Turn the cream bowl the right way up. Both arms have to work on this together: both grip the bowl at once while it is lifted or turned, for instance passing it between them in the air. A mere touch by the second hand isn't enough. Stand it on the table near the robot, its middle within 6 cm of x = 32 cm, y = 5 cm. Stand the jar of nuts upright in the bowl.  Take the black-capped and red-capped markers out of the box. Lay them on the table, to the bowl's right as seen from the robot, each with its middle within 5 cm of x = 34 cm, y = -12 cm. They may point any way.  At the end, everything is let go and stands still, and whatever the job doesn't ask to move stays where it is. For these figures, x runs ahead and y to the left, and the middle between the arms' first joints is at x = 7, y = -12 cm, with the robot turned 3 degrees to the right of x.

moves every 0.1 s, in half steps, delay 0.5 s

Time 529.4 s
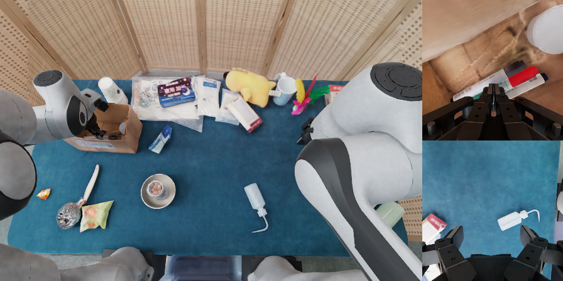C569 R555643293501600500493500400076e569561175 L386706334495599490587500450001e415562260

L491516507504500499499
L493516517510500498499
L492516526514500500499
L492518530518500497499
L494518527518500497499
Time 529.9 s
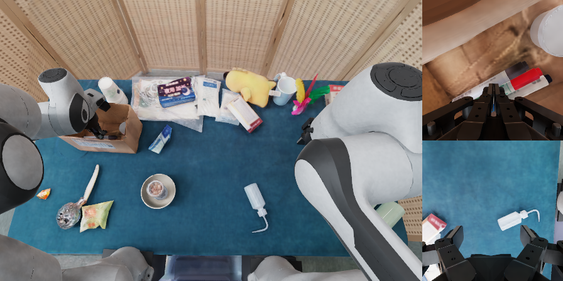C569 R555643293501600500493500400076e569561175 L386708335494599487586499449001e415564263

L495516523517500495499
L495516521517502495499
L497514519519504495499
L497516519519504495499
L497512507514504496499
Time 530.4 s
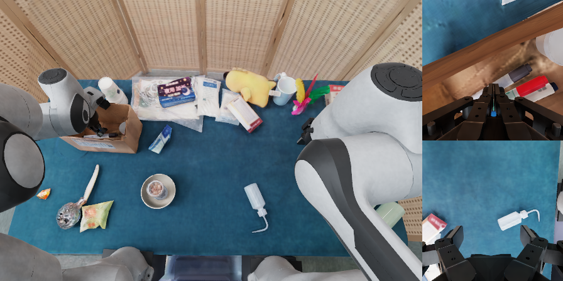C569 R555643293501600500493500400076e569561175 L386708339493600493586503449001e415565264

L497512496507504495499
L498508490503504495499
L498504488
L498504488
L498502488
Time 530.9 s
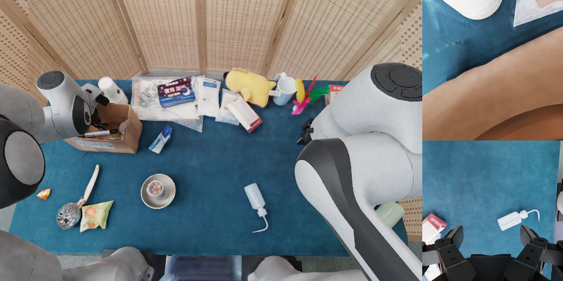C569 R555643293501600500493500400076e569561175 L385709345493600505587508451001e414565265

L498500488
L498498488
L500486488501508496514
L500474486503512495500
L501474482505526491512
L505478477508538489500
L506482471510546486512
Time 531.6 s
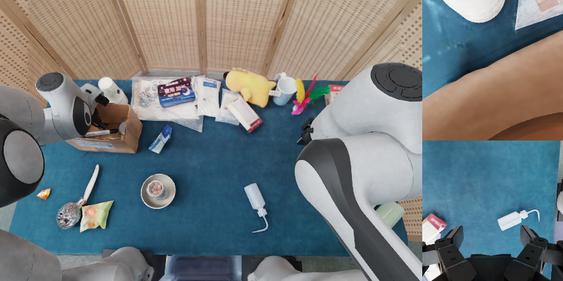C569 R555643293501600500493500400076e569561175 L385709346494600506587508451001e414566265

L505484469510550486512
L506486471512552488520
L506488475512552488512
L505488479511538492511
L501488482507524495500
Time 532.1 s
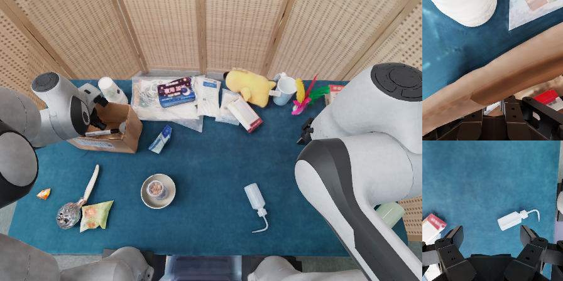C569 R555643293501600500493500400076e569561175 L386708346498600508581507441018e412565263

L500486486506512499500
L502486486504508499500
L502486486504506499500
L500486486504506499500
L500488486
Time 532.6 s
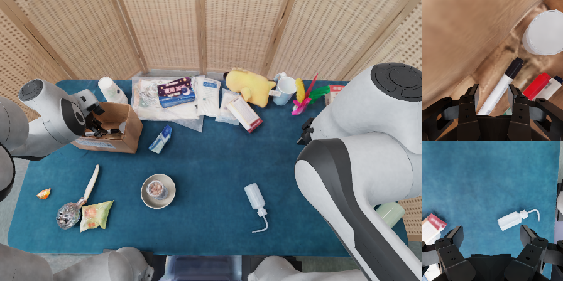C569 R555643293501600500493500400076e569561175 L387708344508599512563504422040e407564261

L498490488
L499494492
hold
hold
hold
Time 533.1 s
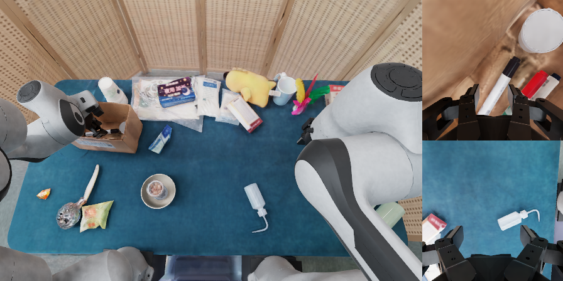C569 R555643293501600500493500400076e569561175 L387707343509599513560505420040e407564260

L500504502
L500504502
L500504502
L500504502
L500504502
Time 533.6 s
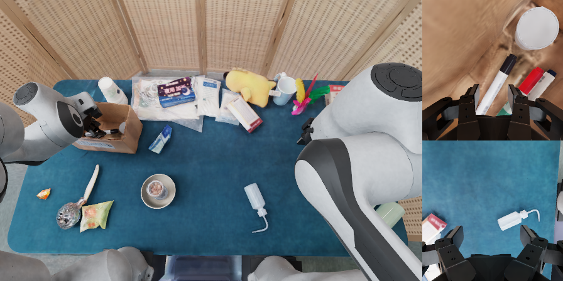C569 R555643293501600500493500400076e569561175 L387706342509599514559506419040e407563258

L500504502
L500504502
L506506501498498484500
L514508502495496470500
L518510501494496458500
L517510505491498453500
L509508509493500465500
L502506512497502478500
L502508514498502488500
L506512513499502492500
L508514511499502492500
L506518511499502494500
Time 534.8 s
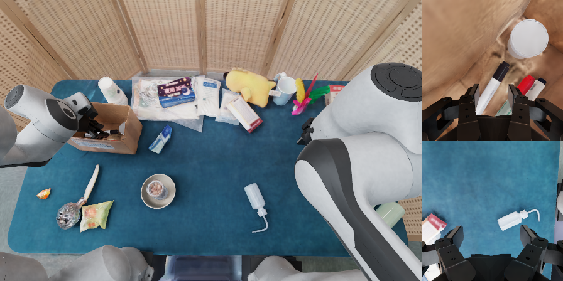C569 R555643293501600500493500400076e569561175 L390707340526596512562494422040e403564258

L502520510
L498520512
L496514513
L494510515
L495506517506500499500
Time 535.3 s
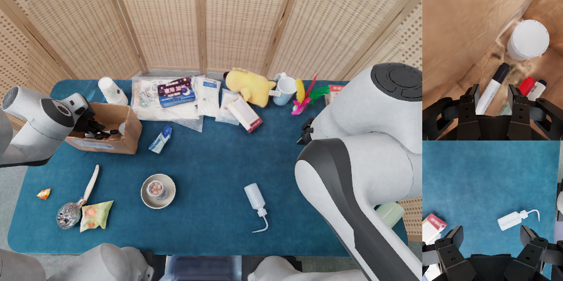C569 R555643293501600500493500400076e569561175 L390709340531594511561489422040e400565259

L495504521512500500500
L495504523518506501493
L497506521523510503493
L496506515523516503490
L498506510523518505495
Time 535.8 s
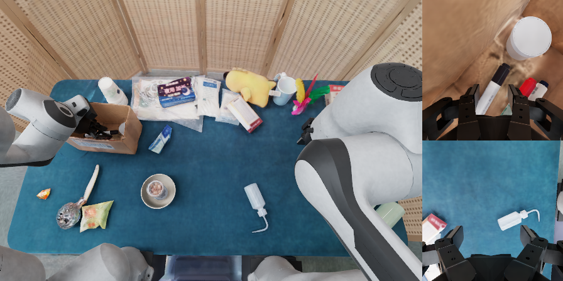C569 R555643293501600500493500400076e569561175 L391711340532594511561488421040e399567261

L495504509521518505492
L497502509519518505500
L497502507515516506493
L499502504511514504500
L499506504507510503500
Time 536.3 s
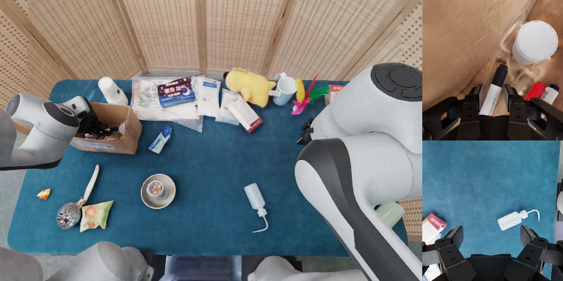C569 R555643293501600500493500400076e569561175 L391712344532592520557498418029e397568260

L499508504502506502500
L499508504
L499508504
L499508504
L499508504
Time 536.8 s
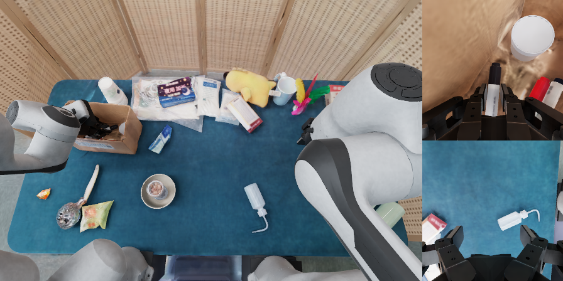C569 R555643293501600500493500400076e569561175 L391711344532591526548508413020e394568259

L499508504502502502480
L499508504500502502480
L499508504500500500483
L498508502500500500483
L498508502500500500483
L498508502
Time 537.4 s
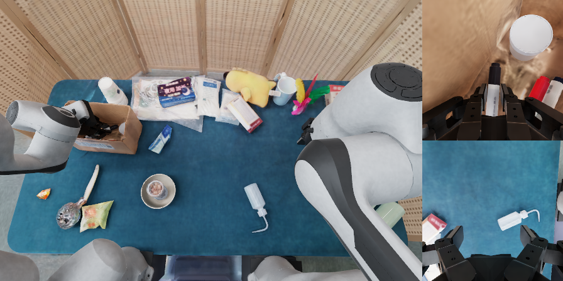C569 R555643293501600500493500400076e569561175 L391711344532591526547508412019e394568259

L498508502
L498508502
L498508502
L498508502
L498508502
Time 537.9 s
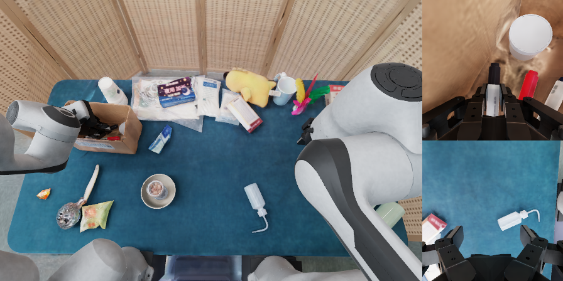C569 R555643293501600500493500400076e569561175 L391711345532591526546509412017e394568259

L498508502
L498508502
L498508502
L498508502
L498508502
L498508502
L498508502
L498508502
L498508502
L498508502
L498508502
L498508502
L498508502
L498508502
L498508502
L498508502
L498508502
L498508502
L498500502
L498490500
L498482498
L498472498
L497464496
L497454494
L497454494
L499458494
L502458488491494497490
L505460483485486494490
L505458479479480493490
L505456477474476492490
L505454479472476492490
L507454479472474492490
L506458485479480495490
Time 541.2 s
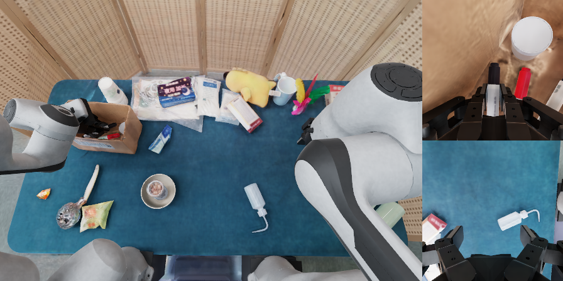C569 R555643293501600500493500400076e569561175 L390709345531591527547510412016e395567258

L506464487485486496490
L504448489490492498490
L504432489491496497490
L502416490494496499490
L502404490494496499490
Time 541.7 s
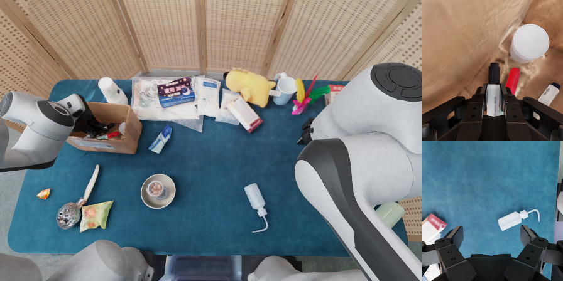C569 R555643293501600500493500400076e569561175 L390707343532593520557498418016e398565257

L504400487494496499490
L506400485494496499490
L505402483494496499490
L507404481492496499490
L507406479492496499490
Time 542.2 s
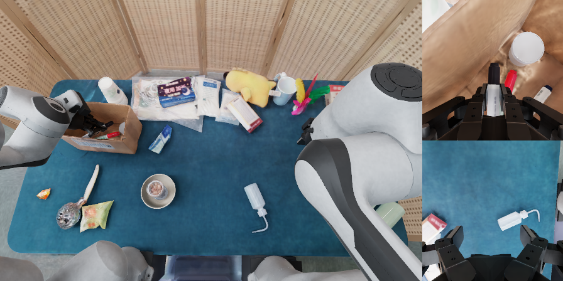C569 R555643293501600500493500400076e569561175 L390702343532593518560495420016e401563255

L507406481492496499490
L507388481494496501490
L507370483494496501490
L529356475494506501490
L551350466494514499490
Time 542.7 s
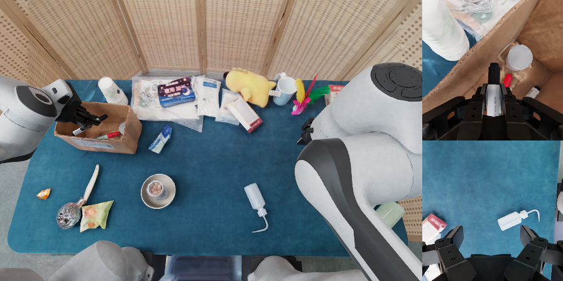C569 R555643293501600500493500400076e569561175 L390689344533593519560495420016e407558248

L576386456494524499490
L593426449494528501490
L597462447496532501490
L600484442496536501490
L600492438496538499490
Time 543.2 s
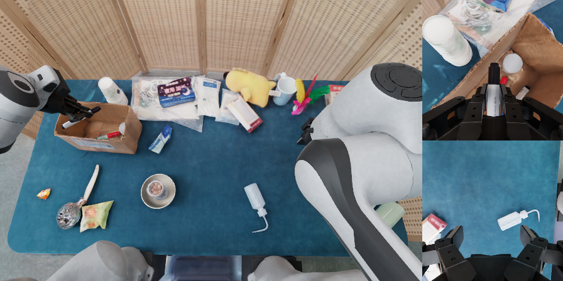C569 R555643293501600500493500400076e569561175 L391672344533593518558495419016e413554240

L596490439498536498490
L598486440500536498490
L600482440500536498490
L598482440500536498490
L600482438500536498490
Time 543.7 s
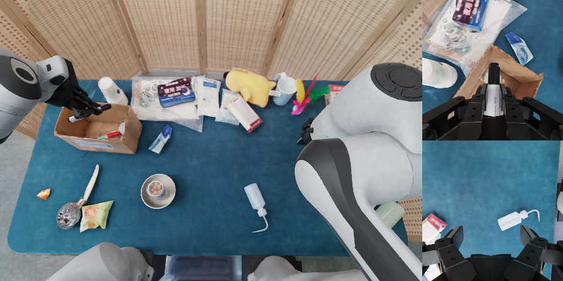C569 R555643293501600500493500400076e569561175 L406663340536593511541495409016e421552233

L600482438502536498490
L597484436501534496490
L597484432501534496490
L594486429500534498490
L594488425500534498490
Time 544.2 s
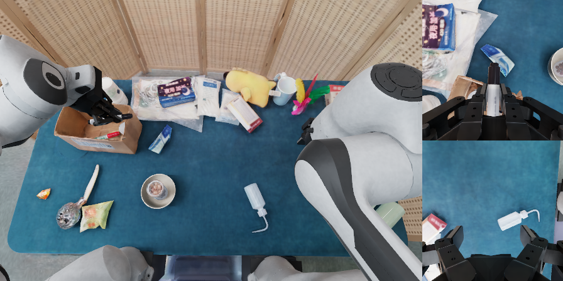C569 R555643293501600500493500400076e569561175 L423665334538593502519495402016e425551230

L571484436500524498490
L569486435500524498490
L568486431500526498490
L577490423500528498490
L565488433500522498490
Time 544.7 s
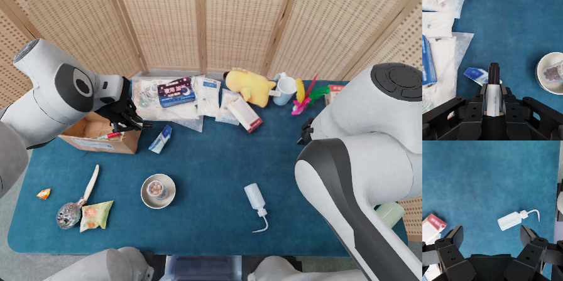C569 R555643293501600500493500400076e569561175 L438666328539592495498496400016e429551227

L564490429500522498490
L563490425500524498490
L570492418500526498490
L558490428500520500490
L559490426500520500490
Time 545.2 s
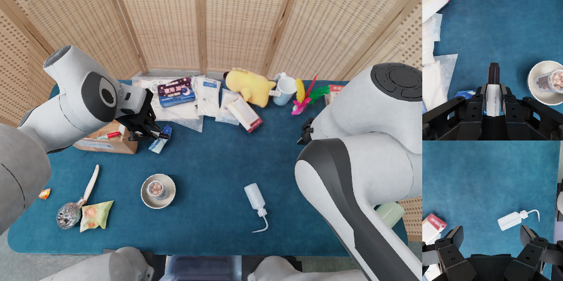C569 R555643293501600500493500400076e569561175 L453668320538592488478496403016e432551223

L559492424502522500490
L566494417502524498490
L552492427502518500490
L552494427502518500490
L554496427502520500490
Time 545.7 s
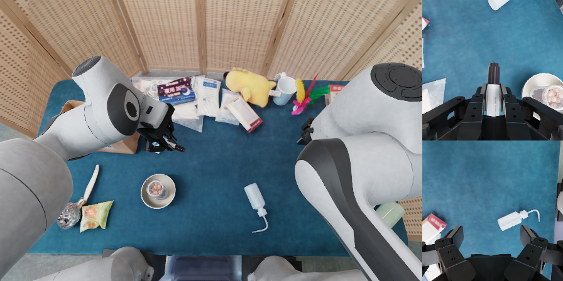C569 R555643293501600500493500400076e569561175 L466669311536591483463497407016e435551219

L563498424502524500490
L548496434502518500490
L550500434502518500490
L553502435504520499490
L560506430504522499490
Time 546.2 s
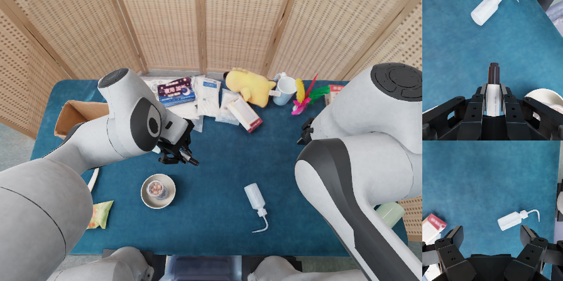C569 R555643293501600500493500400076e569561175 L477671301535591478450498413016e436551215

L546504442504518499490
L537526450504514499490
L528550459504512499490
L524566462502510500490
L517582469500506500490
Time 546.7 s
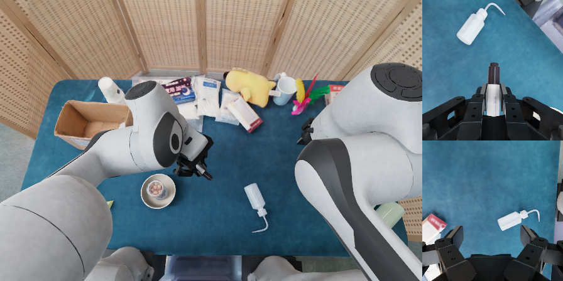C569 R555643293501600500493500400076e569561175 L489673291532591473438498422016e437551213

L511590478
L506592485
L502596490
L502592490
L503584491
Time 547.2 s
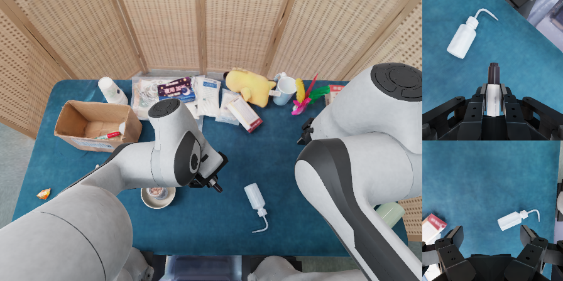C569 R555643293501600500493500400076e569561175 L496680284529592472430500429016e438551215

L503568491
L501556494
L501542496
L502534498
L502526502
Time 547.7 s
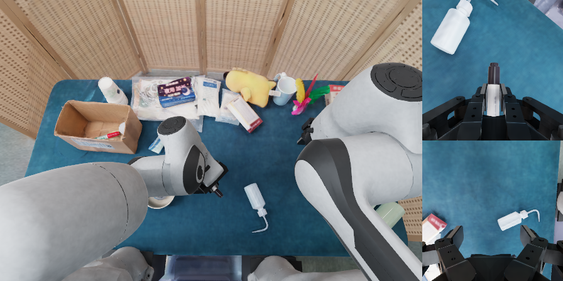C569 R555643293501600500493500400076e569561175 L497697282529592472430501429016e437553233

L501520504
L501514504
L499512504
L499512504
L499514504
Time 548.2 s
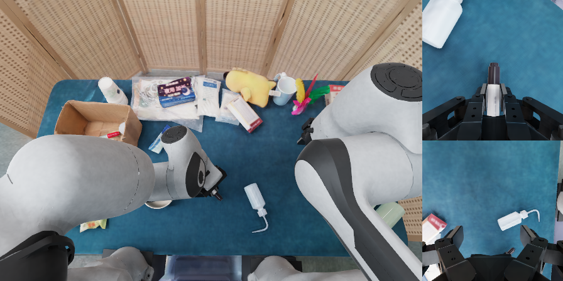C569 R555643293501600500493500400076e569561175 L497707281530591472430500429016e437557247

L499512504
L499508504
L499502504
L498502502
L498502502
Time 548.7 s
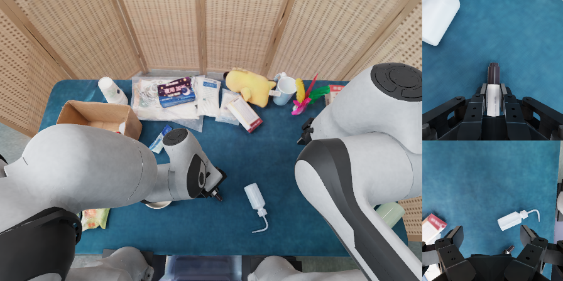C569 R555643293501600500493500400076e569561175 L498711281530591471430500429016e437559252

L498502502
L496502503
L496502503
L496502503
L496502503
L496502503
L496502503
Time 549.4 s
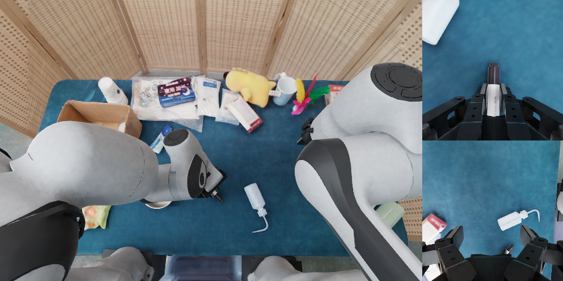C569 R555643293501600500493500400076e569561175 L498712281530591472430501429016e437559253

L496502503
L496502503
L496502503500500502514
L496502503500500502514
L496502503500500502514
L498502502498500502506
L498498502
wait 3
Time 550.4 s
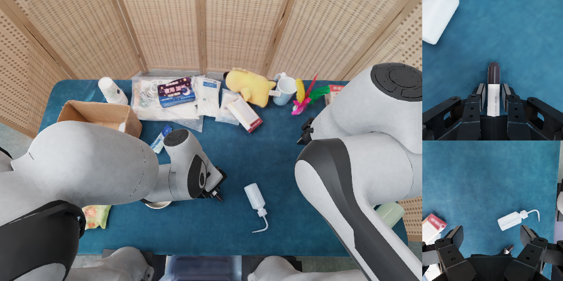C569 R555643293501600500493500400076e569561175 L498712281529591472430501429027e437559253

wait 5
L498468502
L498436502
L498392502
L494352501
L488324500500494502500
L483358495503494504500
L480356491503492506500
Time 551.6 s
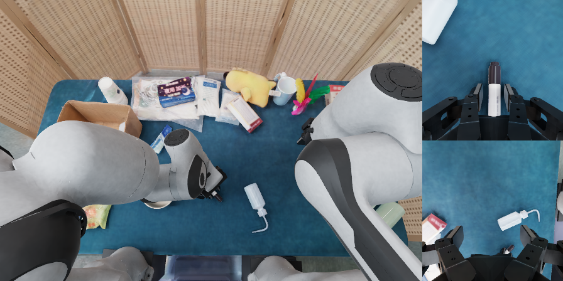C569 R555643293501600500493500400076e569561175 L498712281529591471429501430030e437559252

L462362500499480508500
L443358513496468511500
L430378529496458511500
L421404538496452513500
L427436527496460513500
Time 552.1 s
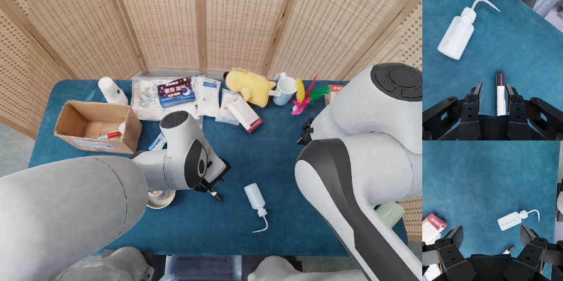C569 R555643293501600500493500400076e569561175 L500691284530591471428502431030e437552230

L427458527492458513500
L426468530490454516500
L439476522490460514500
L436472528492458513500
L432468533492456513500
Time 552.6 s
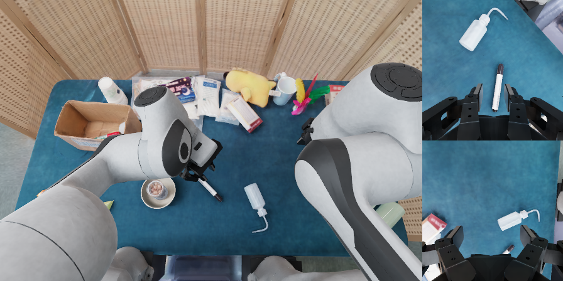C569 R555643293501600500493500400076e569561175 L492671291532592476441500419030e437551210

L443470525492462511500
L438468528492460511500
L434468530490456512500
L445472523492462511500
L438470528490458512500
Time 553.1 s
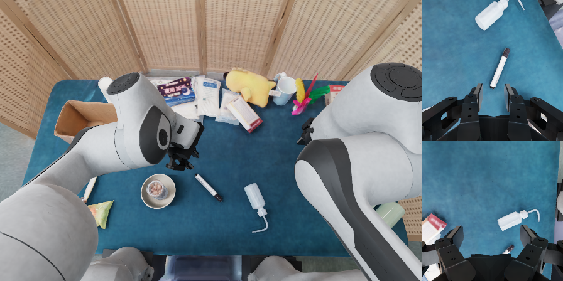C569 R555643293501600500493500400076e569561175 L481667299532593482462495407030e437552208

L434470530490454512500
L446474520489462510500
L439474522489458510500
L433474524490454512500
L448478514489462510500
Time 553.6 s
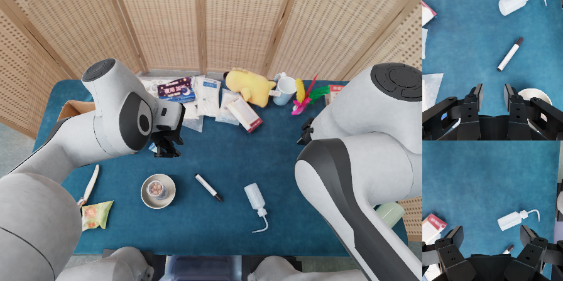C569 R555643293501600500493500400076e569561175 L470664308531594488485492401030e437552209

L440478517489458510500
L432478519489454510500
L420478520488446512500
L410478520488442512500
L407480516488440512500
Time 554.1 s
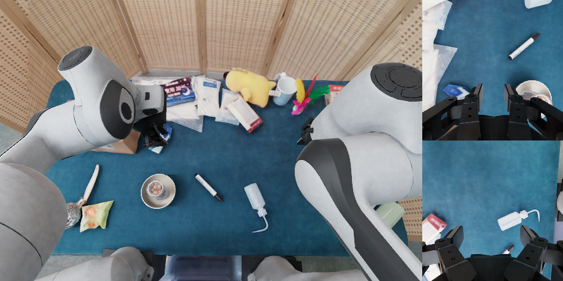C569 R555643293501600500493500400076e569561175 L459660315528596493510490401030e438552210

L407482512488440512500
L408484508490440512500
L408486504490440514500
L407488500490440514500
L405488498490440514500
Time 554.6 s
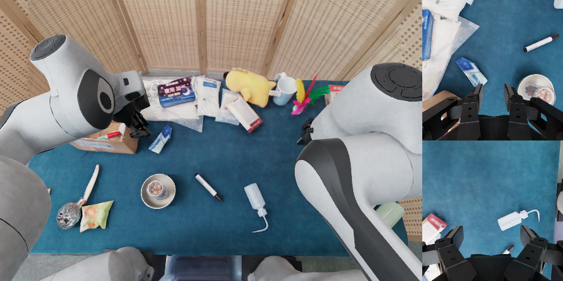C569 R555643293501600500493500400076e569561175 L445657321523597498538489408030e438552212

L404488497492440513500
L402490497492438513500
L402490497492438513500
L402492497492438513500
L433492496496454511500
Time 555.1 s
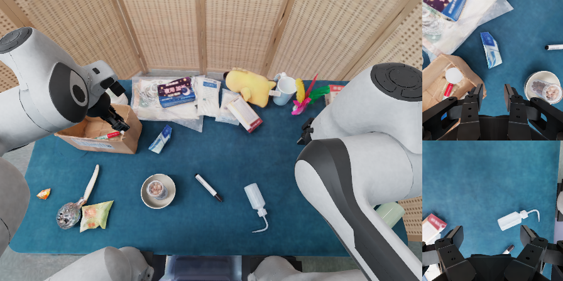C569 R555643293501600500493500400076e569561175 L427656324517599501567489427030e438551214

L437492498495458509500
L445494496495460509500
L443492497495460509500
L457494497495470509500
L463494498495474507500
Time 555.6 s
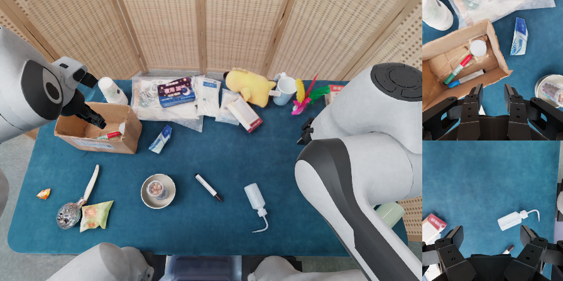C569 R555643293501600500493500400076e569561175 L409654325509600502589493454030e438551216

L469494497495476507500
L471494496497476507500
L473494496497478507500
L475494496497480507500
L477494493497480505500
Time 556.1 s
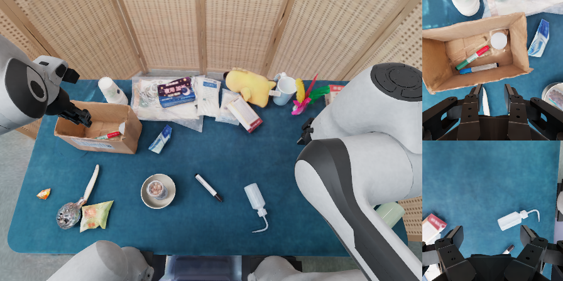C569 R555643293501600500493500400076e569561175 L399654325505600502596496472030e437551218

L477494495497480505500
L477496495497482505500
L483496495497484505500
L489496496497488505500
L495496495497490505500
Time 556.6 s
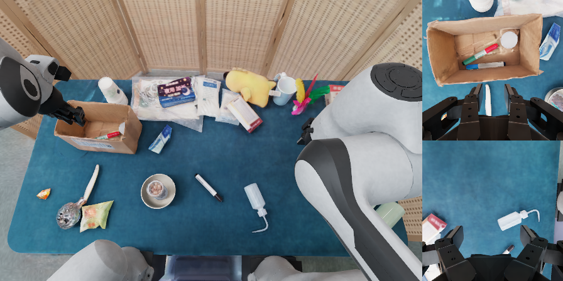C569 R555643293501600500493500400076e569561175 L394654325503600501598497482030e436551220

L497494494497492505500
L499494494499492504500
L499494494499494504500
L499496492498494502500
L499496492
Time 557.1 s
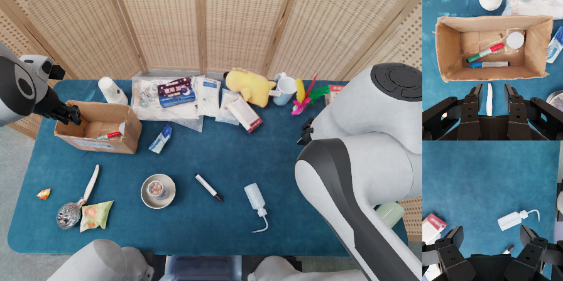C569 R555643293501600500493500400076e569561175 L391654325502600501599498488030e435551221

L499494492
L499494492
L501496494
L503498493
L503500493
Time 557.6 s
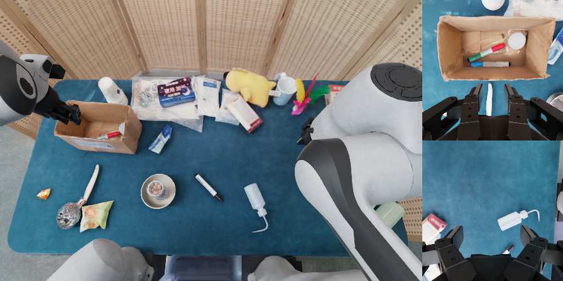C569 R555643293501600500493500400076e569561175 L391654326501600500599499490030e435551221

L503502493
L503502493
L501502496
hold
hold
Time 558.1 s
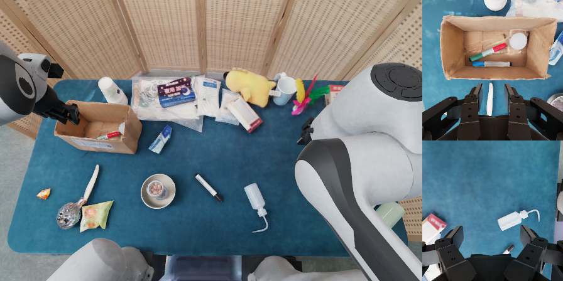C569 R555643293501600500493500400076e569561175 L391653325500600501600500491030e436551221

hold
L500528510492500503486
L497556523484500504486
L497578535481500505490
L498594551478500501488
L496600563480500499489
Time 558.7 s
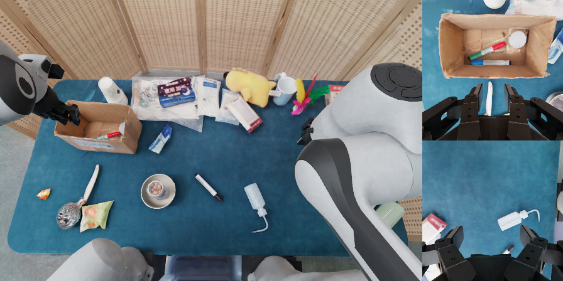C569 R555643293501600500493500400076e569561175 L391653325501600500600499491030e436551221

L494596568484500498493
L493600562488498498495
L494604554490498498495
L497586545495498497500
L502586536
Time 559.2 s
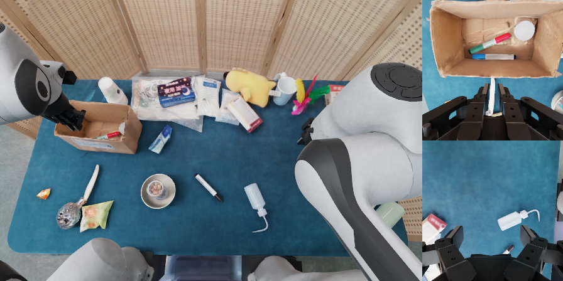C569 R555643293501600500493500400076e569561175 L391662324495599489599504491009e430551228

L502588528
L501592518
L500600510
L500604502
L504608499
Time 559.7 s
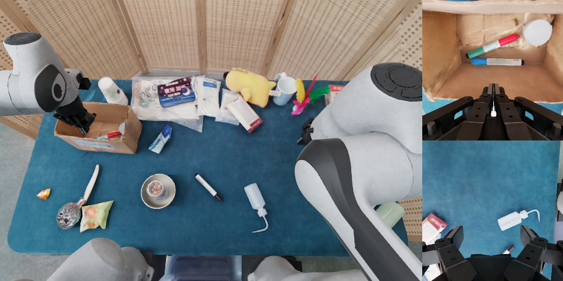C569 R555643293501600500493500400076e569561175 L389678328493597479599505491001e415554241

L504608499
L506606499
L507580505
L507554509
L506532513
